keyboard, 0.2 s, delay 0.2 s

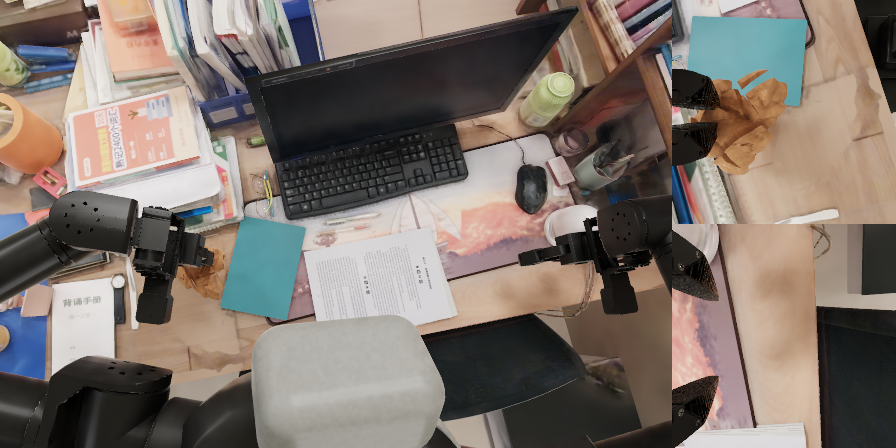R 430 1030 145, -24 97 -4, -96 -24 -13, 75. L -273 964 137, 0 100 0, -99 0 13, 9. Camera 1118, 0 98 21, 100 0 0

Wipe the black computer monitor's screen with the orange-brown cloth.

R> a28 r49 w21 i1 e12 j2 x1 L> x9
